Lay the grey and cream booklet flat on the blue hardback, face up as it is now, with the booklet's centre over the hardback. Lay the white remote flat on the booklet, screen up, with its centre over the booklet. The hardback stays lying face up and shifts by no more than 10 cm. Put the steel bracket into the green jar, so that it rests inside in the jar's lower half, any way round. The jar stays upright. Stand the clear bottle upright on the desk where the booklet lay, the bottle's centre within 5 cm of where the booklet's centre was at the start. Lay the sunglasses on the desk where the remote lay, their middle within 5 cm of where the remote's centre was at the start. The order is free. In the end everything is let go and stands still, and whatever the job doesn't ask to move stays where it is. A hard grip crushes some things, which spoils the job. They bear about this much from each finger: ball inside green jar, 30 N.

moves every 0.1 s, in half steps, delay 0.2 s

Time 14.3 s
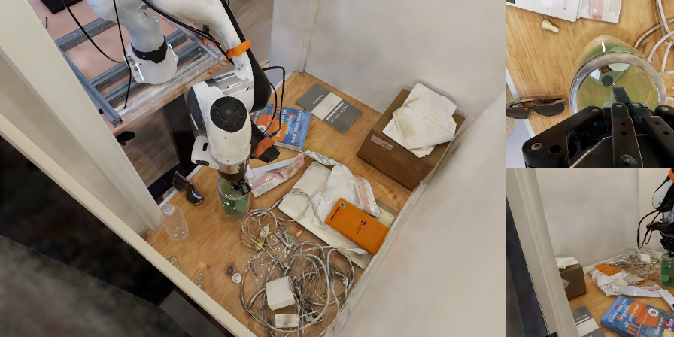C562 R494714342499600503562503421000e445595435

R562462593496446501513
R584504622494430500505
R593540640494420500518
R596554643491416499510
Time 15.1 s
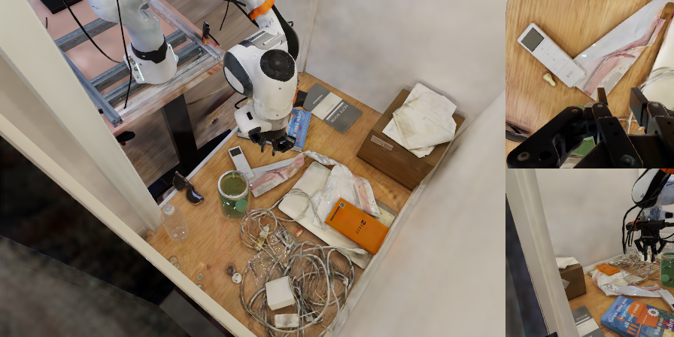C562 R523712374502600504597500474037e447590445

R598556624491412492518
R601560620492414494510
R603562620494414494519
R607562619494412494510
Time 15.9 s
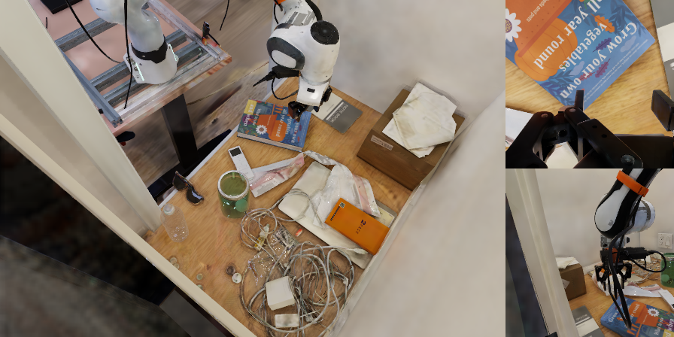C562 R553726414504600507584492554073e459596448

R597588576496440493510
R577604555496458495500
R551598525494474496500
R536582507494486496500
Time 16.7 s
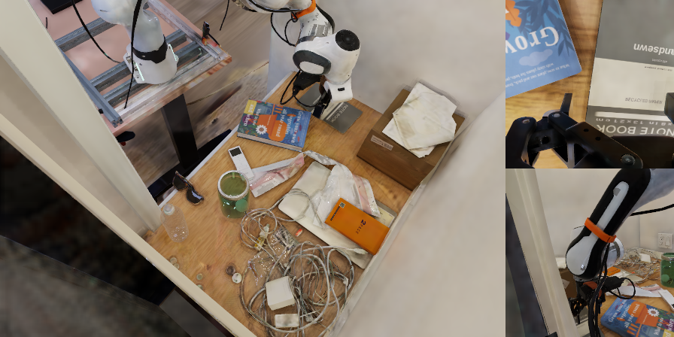C562 R571747435503599512554489584088e476612445

R508500491492496496500
R506502492492496496500
R503502495493496498500
R501502496495498497500
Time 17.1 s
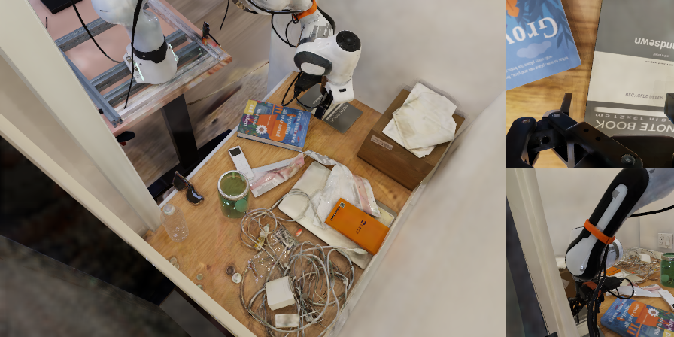C562 R573747434504599511553489584088e476613445

hold
R496502499
R494504500
R494502502
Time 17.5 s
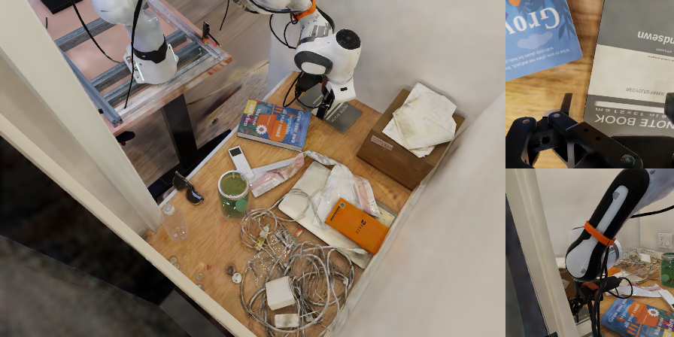C562 R574747433505600508551490585088e476613446

R494500502
R497500503
hold
hold
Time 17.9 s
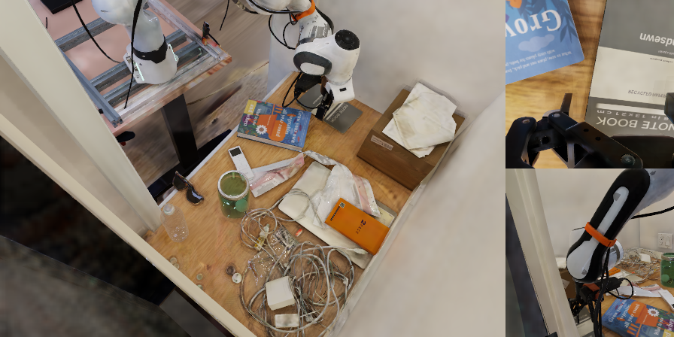C562 R573748433505600508551490585088e476613446

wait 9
R502514506
R504534513
R504540513
R505546509
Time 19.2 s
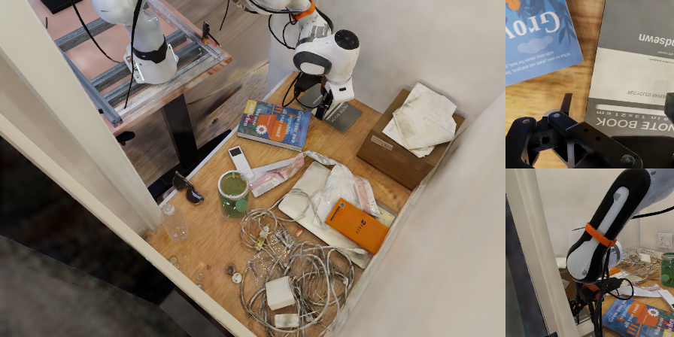C562 R573748434505600508552490585088e477613446

R507542502
R507538496
R508534493
R510532492
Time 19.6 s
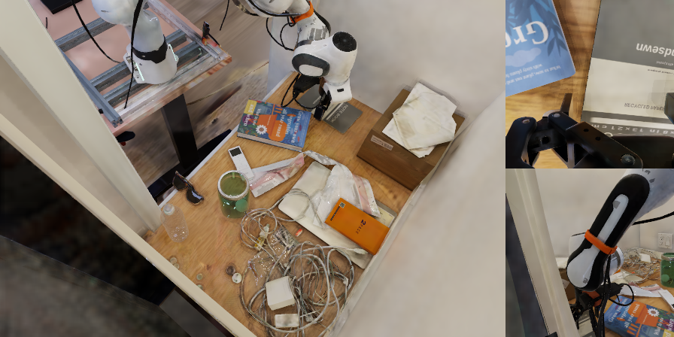C562 R573752436505600509551490585088e478615446

R511530494
R513530494
R513526496
R516522497
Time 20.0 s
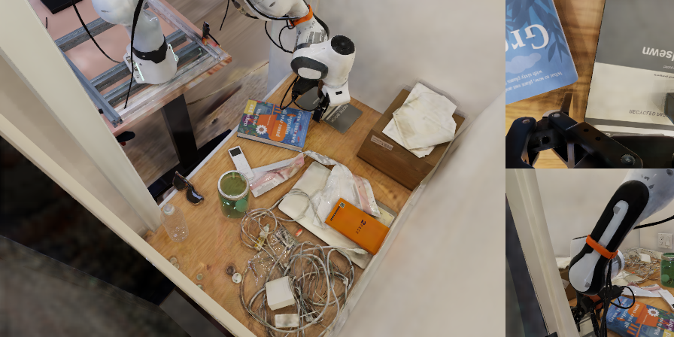C562 R572755436505600509552490585089e479616446

R520522502
R523522507
R527522512
R530522515
R532522515
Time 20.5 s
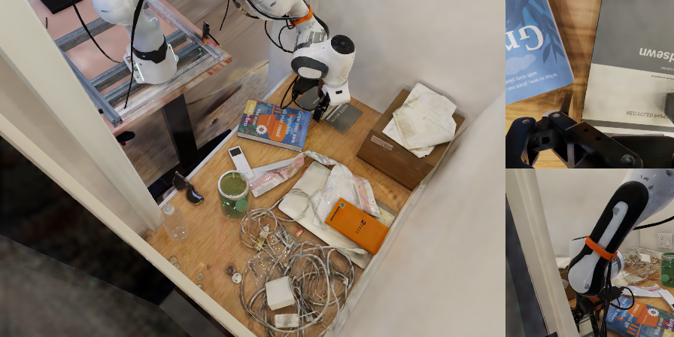C562 R573755437505600508551490585089e479616446

R532522513
R532522513
R530522513
R530522515
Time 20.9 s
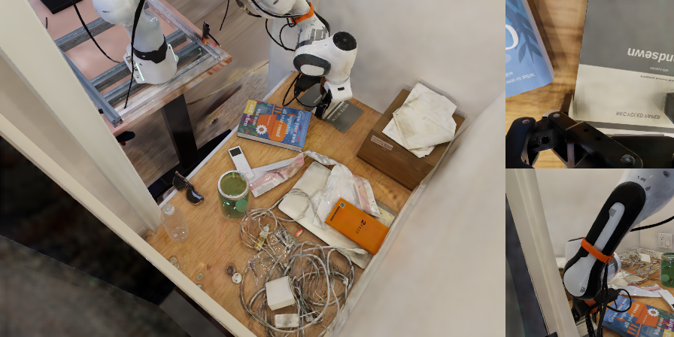C562 R575755440505600508551490585089e480617448

R530522515
R528522514
R527522512
R524522509
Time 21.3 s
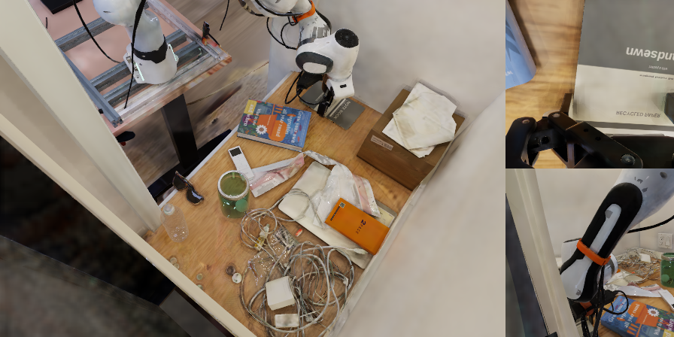C562 R577755443506599508551490585089e481618449

R522522510
R518522504
R515522501
R513522500
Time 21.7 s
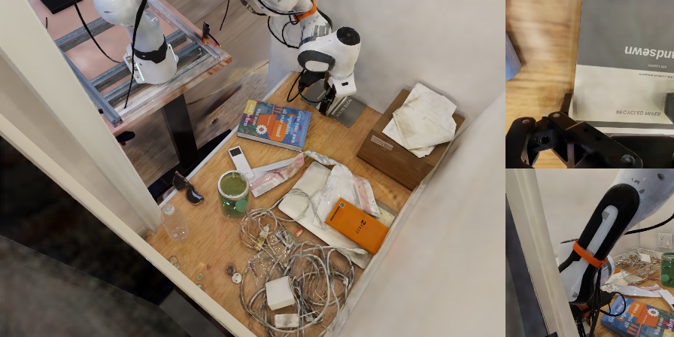C562 R579755444507599508551490585089e482618450

R513522500
R513522500
R511522501
R511522501
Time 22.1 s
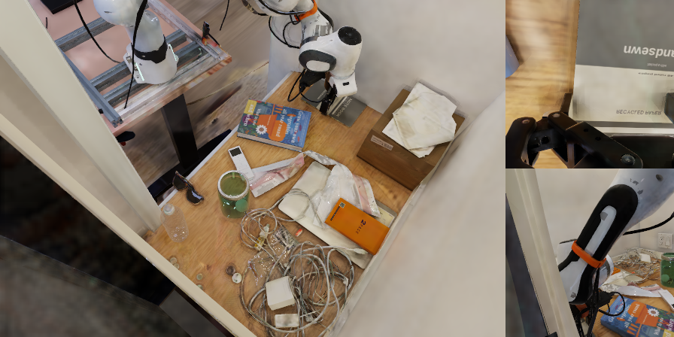C562 R579755445506600508552490585089e482619450

R511522501
R518518509
R523514518504500501500
R525514523
R526514529
R528514533
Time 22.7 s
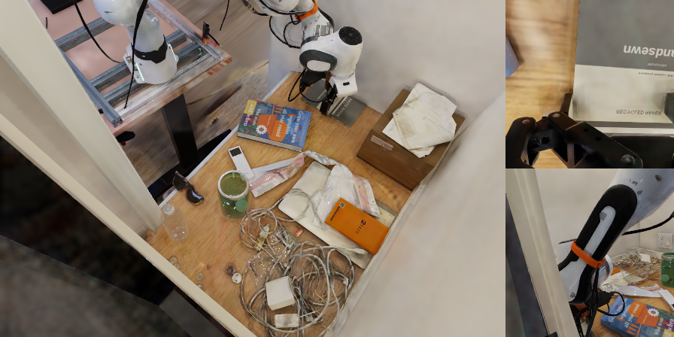C562 R579755445505600508552491585089e482619450

R531514536506500498500
R533512542508500497500
R534512546508498497500
R532498544504498492500
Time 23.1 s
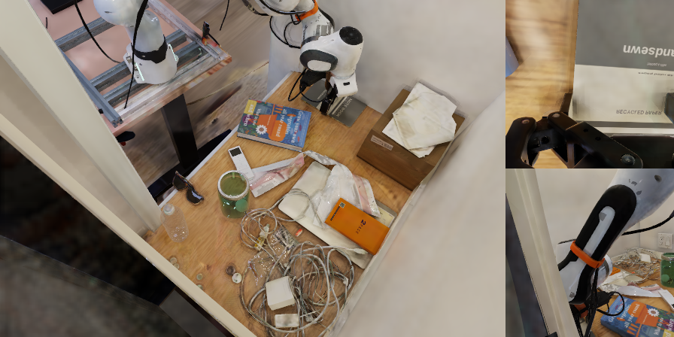C562 R579755445505600507552491585089e482619451

R530484545500498487500
R528476548492498475500
R527466550486498465500
R528460552483498455500
R526452554484500451500
R525450557486502452500
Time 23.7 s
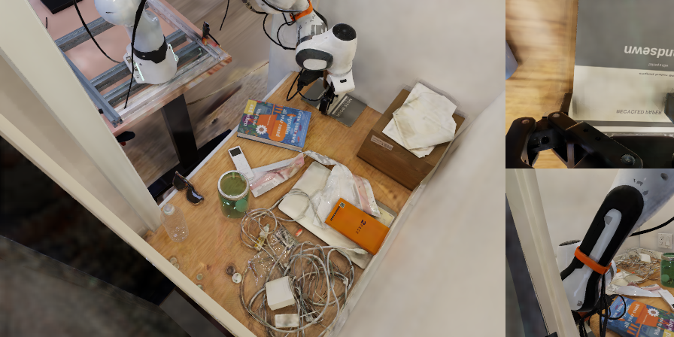C562 R580755444513599501552492585089e482617453

R524448560489504455500
R524450561498504463500
R525454563506502468500
R525458563515502474500
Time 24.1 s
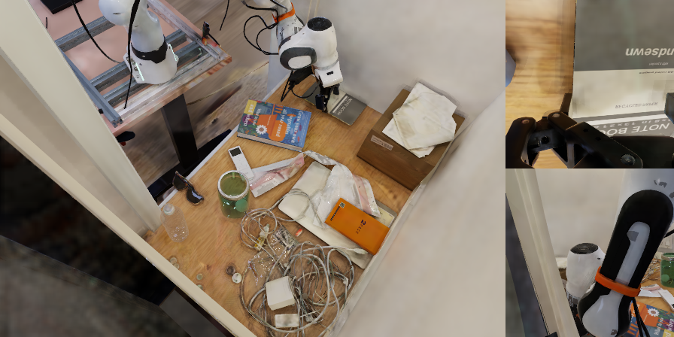C562 R581751444532594491553490584089e481613460

R527458563522504476500
R526456561530502475500
R526452561535498474500
R521448558542494475494
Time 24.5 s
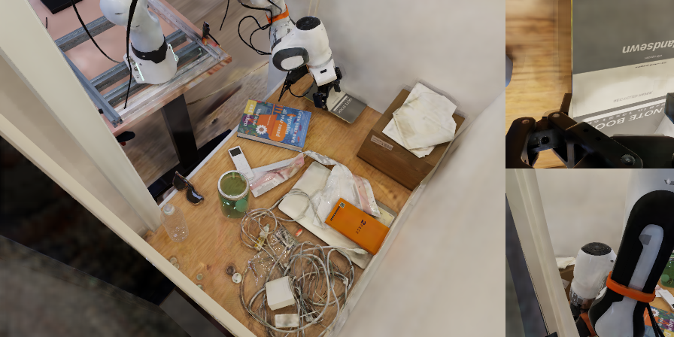C562 R581748444541591492555482582089e480611460

R521450556534490480494
R521448552539488483495
R521450550544484487487
R519462544539486491487
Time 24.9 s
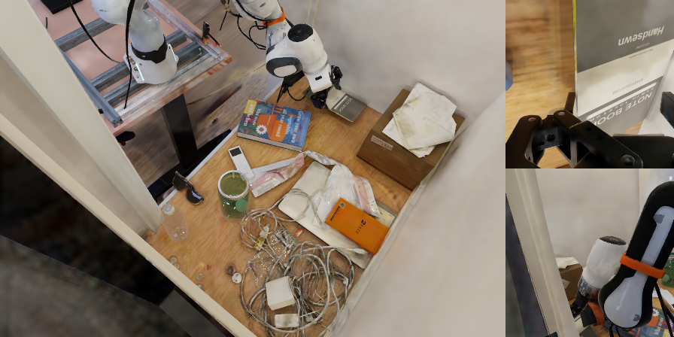C562 R581743444548587506554465577083e473611443

R517462526544484492490
R513466500546484498485
R515462480551482500485
R522466465551484500471
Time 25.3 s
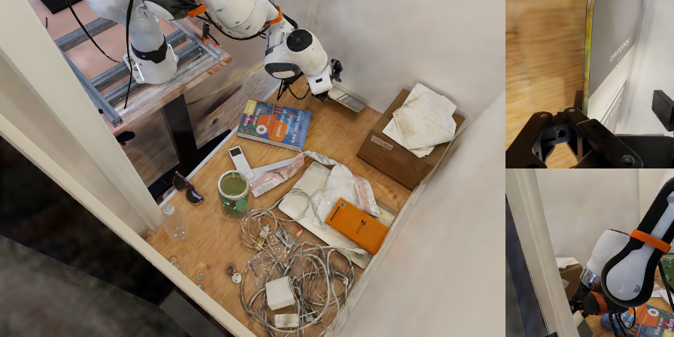C562 R580738450548584526548450572068e463616425

R528474463551486500482
R530484471543488496469
R532488483535490493478
R527490487525494492476
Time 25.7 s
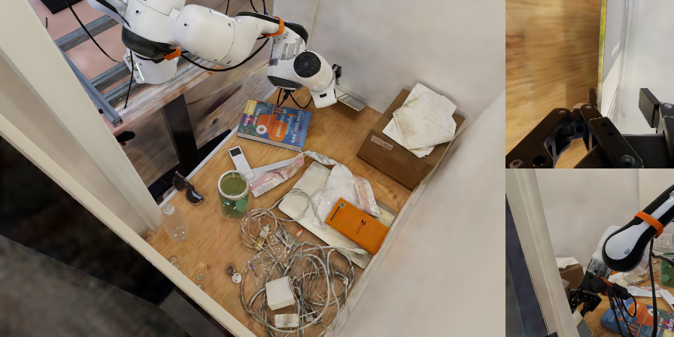C562 R579735447542578547546437563041e452628409

R520490485516496492486
R516486484511498494476
R513484483507498496485
R511482484505500496488
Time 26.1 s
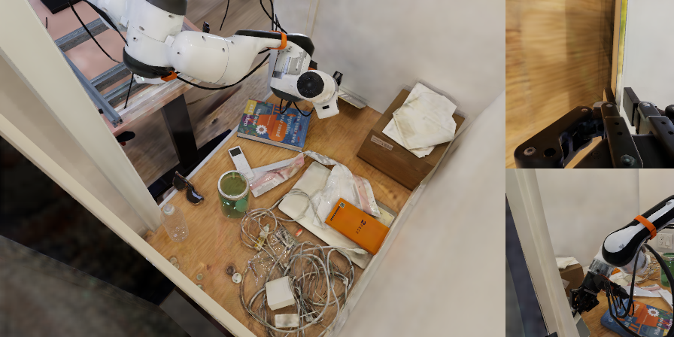C562 R580736446541572556543431558014e449637404

R509484482503500497493
R508488480503500497494
R508488480503500497494
R507490483
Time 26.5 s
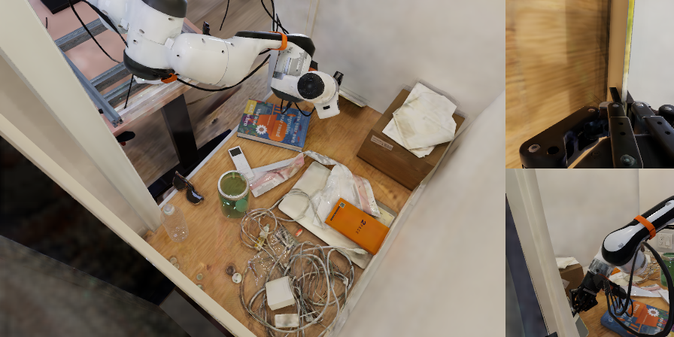C562 R581735447542571557542429557006e449638404

R504490488
R503492497
R503494501
R501498504
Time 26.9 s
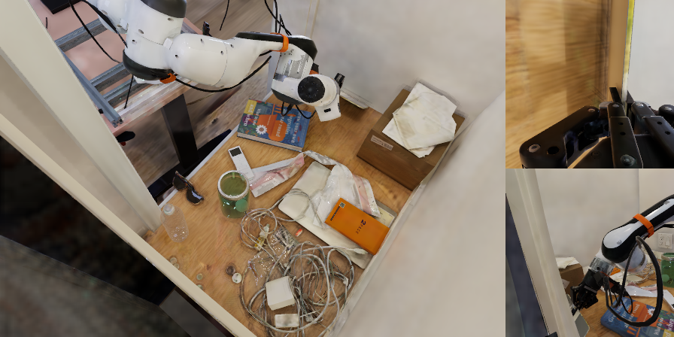C562 R582734444542570558542429556006e449638404

hold
hold
hold
hold
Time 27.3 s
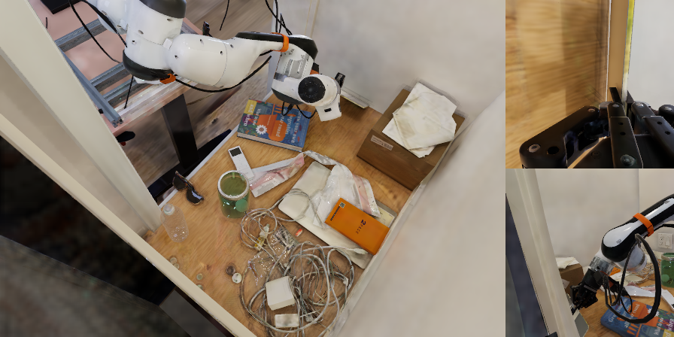C562 R582734444542569558541428556006e449639403

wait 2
R489470485
R478440471
R449424454500496500495
R419422440499494503495
R381446434497488503495
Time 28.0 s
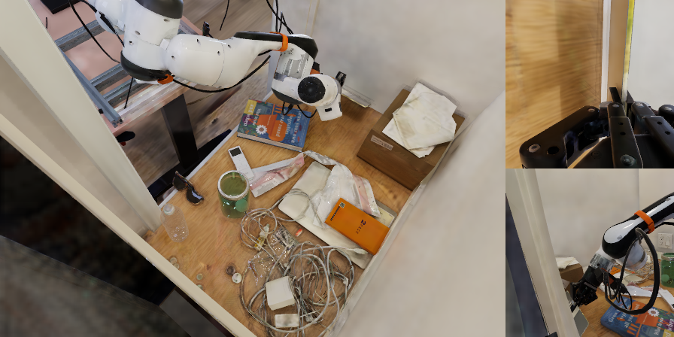C562 R582729442543568559540427555006e446638403

R355472436497484503495
R341492441497482503495
R336502445499482503495
R339504446498482501495
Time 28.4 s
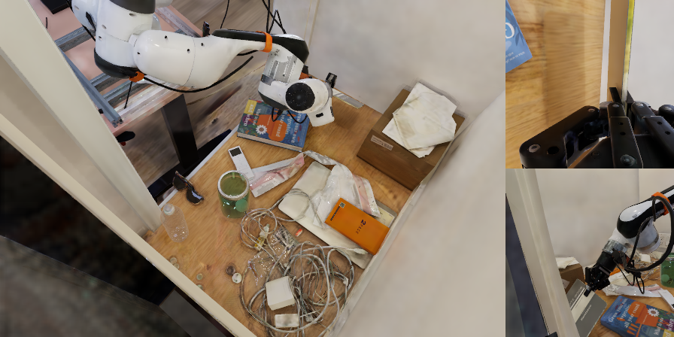C562 R568720431541567563536425556006e432633400

R341502447498480501495
R348504449498480501495
R353504450499482503495
R389524465497486503495
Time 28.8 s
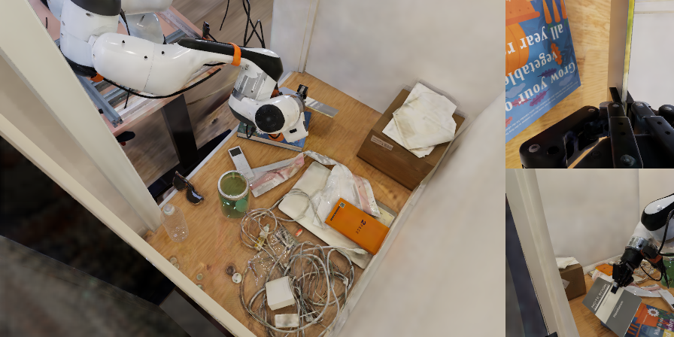C562 R545721421535565568530424557006e414632399

R422542481495490504495
R457552497495494504495
R477556506494494506495
R489544506494496506495
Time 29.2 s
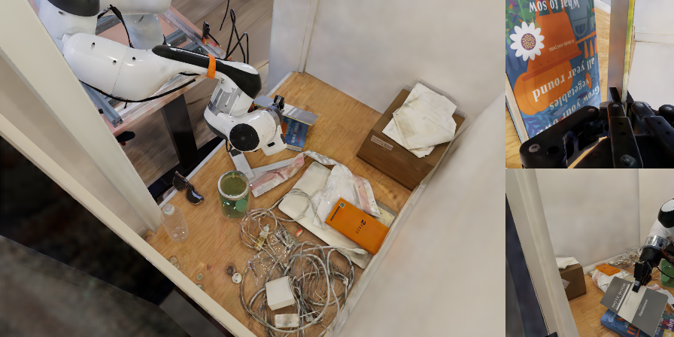C562 R529723413532563571525422558006e404631400

R496532501493498504495
R499522496493500504515
R499516492492500503515
R496526482491500503523
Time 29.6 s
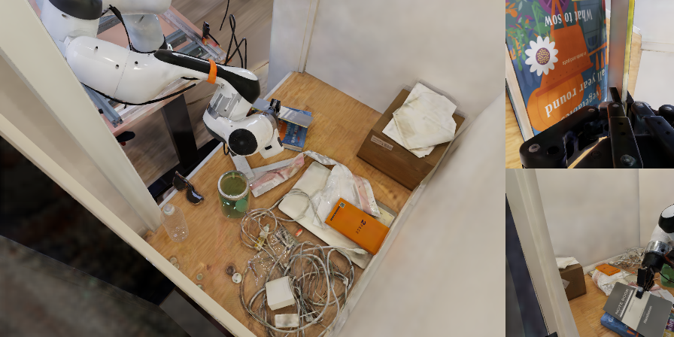C562 R527727415530563572525422558006e405632399

R492534475489500506514
R489552468485500507513
R489566466482500508506
R491568467480500509508
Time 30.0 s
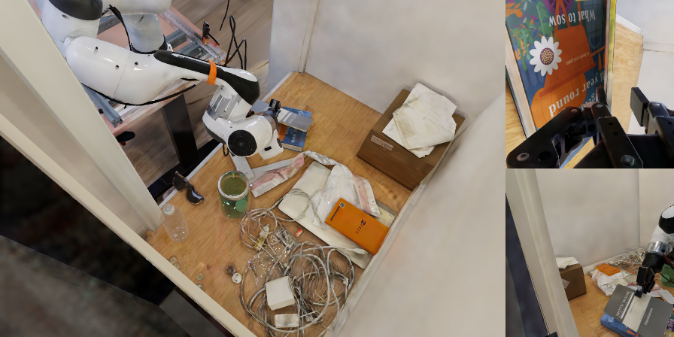C562 R527728414530563571525422558031e405632399

R494564468480500509500
R493548465483500506500
R489536459485500505500
R485522448485500505505
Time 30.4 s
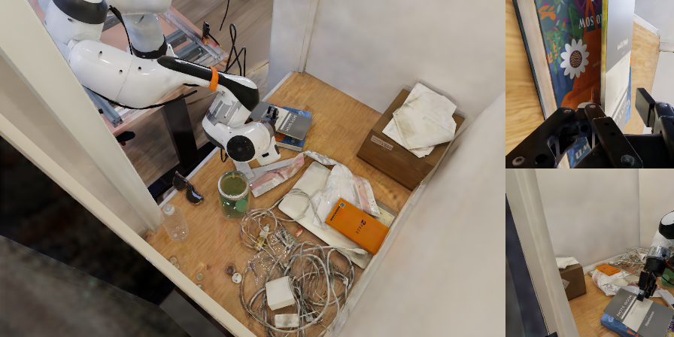C562 R525735411529566569527425560040e406633399

R479514444484498508505
R481512456485498507500
R480512471488496508500
R482514483488496508500
